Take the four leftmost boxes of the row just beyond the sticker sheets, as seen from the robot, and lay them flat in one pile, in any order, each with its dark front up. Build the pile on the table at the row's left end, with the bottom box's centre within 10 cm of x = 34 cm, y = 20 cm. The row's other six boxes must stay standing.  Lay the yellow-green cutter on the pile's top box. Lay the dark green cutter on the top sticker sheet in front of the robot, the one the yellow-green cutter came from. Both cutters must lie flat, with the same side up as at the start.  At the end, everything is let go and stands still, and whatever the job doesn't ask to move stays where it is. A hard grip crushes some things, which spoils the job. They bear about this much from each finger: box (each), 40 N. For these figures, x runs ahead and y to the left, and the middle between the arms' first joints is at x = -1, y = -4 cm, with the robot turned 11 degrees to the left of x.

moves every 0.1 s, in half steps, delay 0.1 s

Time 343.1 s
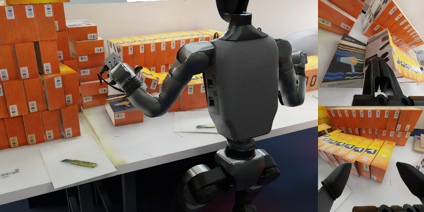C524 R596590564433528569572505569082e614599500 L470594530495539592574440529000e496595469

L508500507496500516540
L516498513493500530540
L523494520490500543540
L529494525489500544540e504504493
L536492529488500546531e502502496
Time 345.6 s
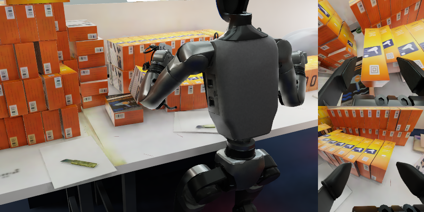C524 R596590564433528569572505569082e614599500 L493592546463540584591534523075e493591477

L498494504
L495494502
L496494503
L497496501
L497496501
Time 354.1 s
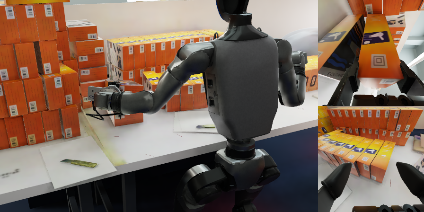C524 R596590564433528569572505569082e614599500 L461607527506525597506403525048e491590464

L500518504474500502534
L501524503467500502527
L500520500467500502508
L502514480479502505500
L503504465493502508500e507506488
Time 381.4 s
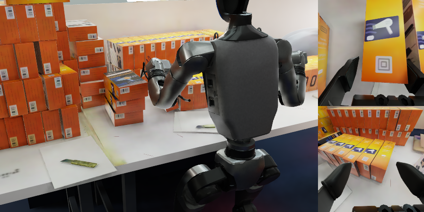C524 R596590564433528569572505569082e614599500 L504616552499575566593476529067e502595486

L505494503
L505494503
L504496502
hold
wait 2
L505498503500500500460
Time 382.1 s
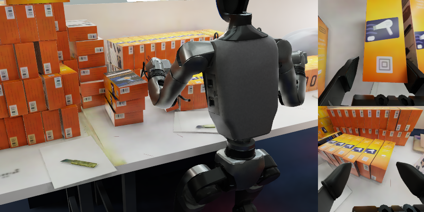C524 R596590564433528569572505569082e614599500 L505616552500575566593475528067e502595486

L510496503500500500460
L506500501499500502460
L506500501500500500460
L502490501502500501460
L498478499503500499460
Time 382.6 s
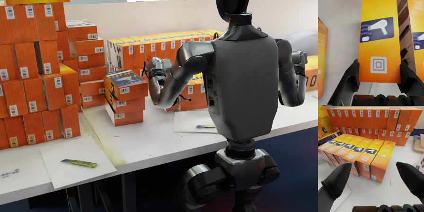C524 R596590564433528569572505569082e614599500 L505615553499575566593476528048e502595487

L494460499505500498490
L493444501511500497490
L490438501513502498490e476482503
L487438499513502498490e469478499
L484430505520500497490
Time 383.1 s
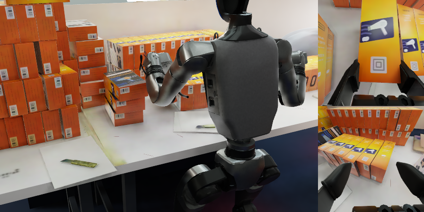C524 R596590564433528569572505569082e614599500 L501606552498572569593476528048e500593487

L491422509527502492490
L477420505534504489490
L465422501534508484490
L459430491531514481490
L452436483527518476490e454468463
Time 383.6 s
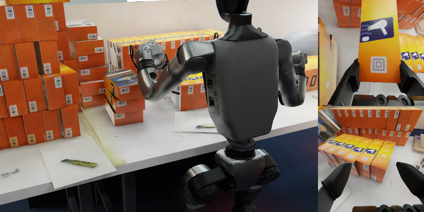C524 R596590564433528569572505569082e614599500 L497591552509556582592463515048e493588485

L448442474522518469490e451460457
L448446467517516464490
L453452461512516457490
L447456455509514455490
L446462450503510454490e466444458
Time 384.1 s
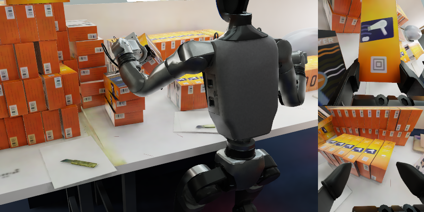C524 R596590564433528569572505569082e614599500 L487581544534542584579439499048e484579477

L446464448501506453490e469438456
L449474447496502452490
L454482447495500451490
L452494446490494456490
L452498446489490458490
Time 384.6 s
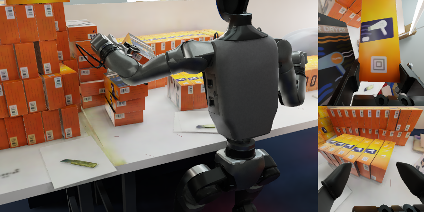C524 R596590564433528569572505569082e614599500 L476576532547532582554416501048e479568470

L468500467493492471490
L469506474494490474490
L471508475495490472490e497474496
L468510476494488478490e497472496
L470514484493486480490
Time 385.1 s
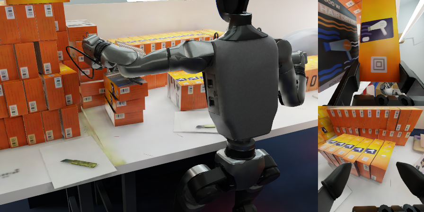C524 R596590564433528569572505569082e614599500 L469578525548528583536407511048e478562469

L477512492496488477490
L476510494497488480490
L478516490494490485490
L484516491496492491490
L489514494499494497490
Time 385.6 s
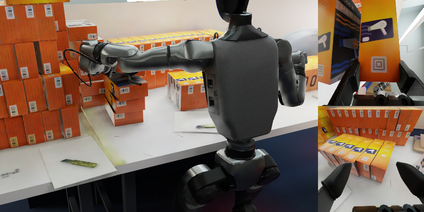C524 R596590564433528569572505569082e614599500 L466581525546525585523404516048e478560472

L495514497
L496510500
L496504500
L495500497
L495498497
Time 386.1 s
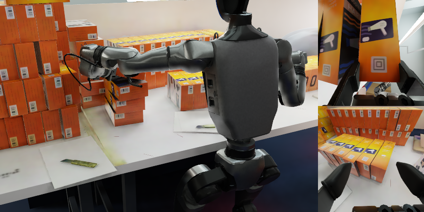C524 R596590564433528569572505569082e614599500 L466583525546525585523404516048e478562472

L495498497
L495498497
L495498497
L495498497
L495498497
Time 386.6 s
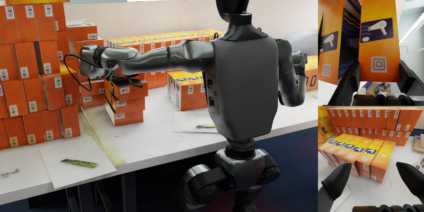C524 R596590564433528569572505569082e614599500 L466583524545525586523404516048e478562472

L496498498
hold
hold
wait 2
L501504503485500507535
L504510505471500516535
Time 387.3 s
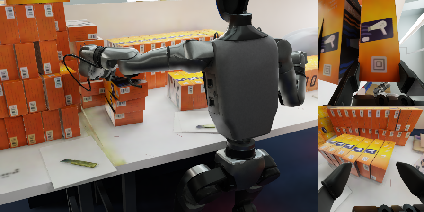C524 R596590564433528569572505569082e614599500 L466583524544526586523404517054e478560472

L505516503459500521528
L507512499460502519508
L502510476476504514500
L496518452486504508500
L498514462495506504500
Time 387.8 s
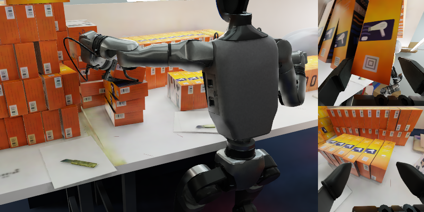C524 R596590564433528569572505569082e614599500 L464585520539551577536415538081e478555469

L505502475503504504500
L502506471501500507500
L505494473506498506500
L508486489511500506500
L507488492510500503500
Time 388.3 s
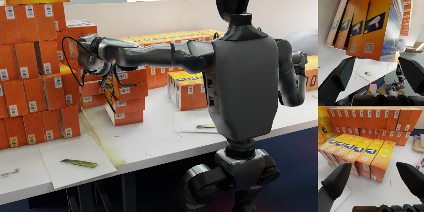C524 R596590564433528569572505569082e614599500 L464587513537553576539417539081e479554461

L504490500508500502500
L507484499510506510500
L510476494512512520500
L508480498509510516500
L506488506508506507500
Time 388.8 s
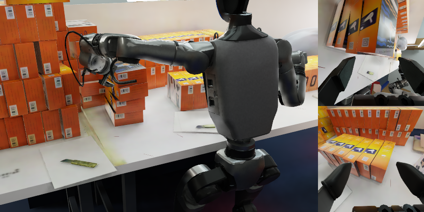C524 R596590564433528569572505569082e614599500 L466583510537552577548418532081e481548457

L502496505
hold
hold
hold
hold
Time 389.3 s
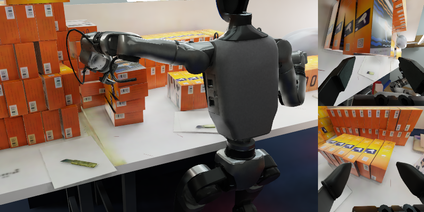C524 R596590564433528569572505569082e614599500 L467583511537550578549418530081e481547456

hold
hold
hold
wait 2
L518506487502514505500
L536514476504526514500
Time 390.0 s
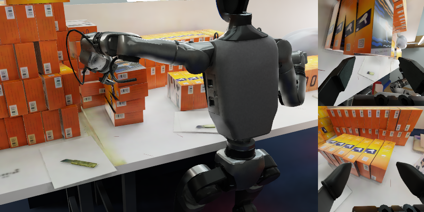C524 R596590564433528569572505569082e614599500 L467583510538550578550418529081e482546456

L559522471506538519500
L571528470510540519500
L578546465507536517500
L579558464501534514500
L554538480503524511500
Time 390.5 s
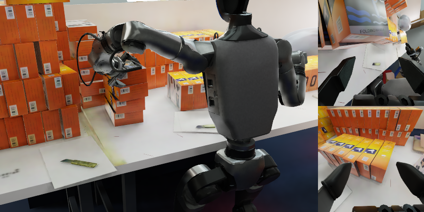C524 R596590564433528569572505569082e614599500 L481587506551551569567426505081e485540453

L554532484507524513500
L562532486511528517500
L555526487508524514500
L559530489509526512500
L566534488512528516500
